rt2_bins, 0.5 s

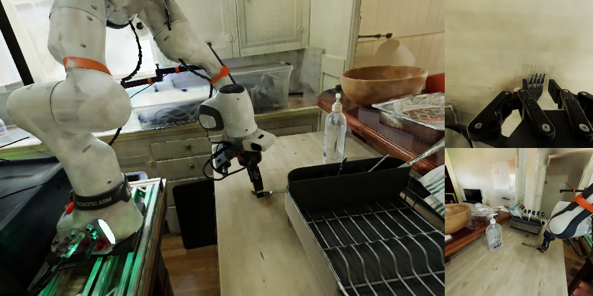R 413 109 20, 16 -1 -99, 2 100 -1, 36. Camera 280 -550 503, 5 90 -43, 99 -10 -11

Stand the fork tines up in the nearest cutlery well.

0 128 128 128 128 128 128 147
